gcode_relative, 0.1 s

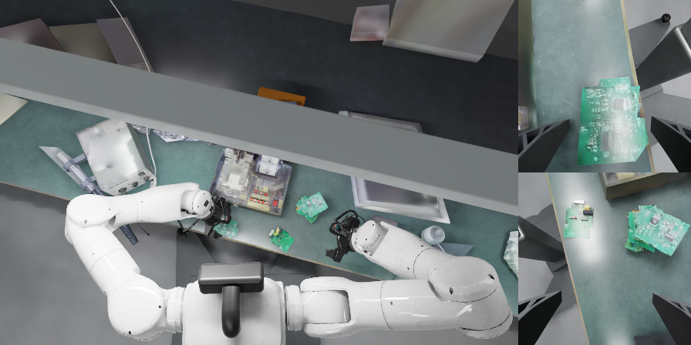R 191 -320 188, 17 26 -95, 84 -54 0, 89. L 272 73 48, -16 -32 -93, -92 38 3, 89. Camera 52 -47 1344, 31 -1 -95, -2 -100 1

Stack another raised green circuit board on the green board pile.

T1 G91 G1 X0.0 Y0.0 Z0.0 A0.0 B0.0 C0.0 S89.8
T2 G91 G1 X-0.1 Y-0.7 Z-2.2 A0.0 B0.0 C0.0 S89.4
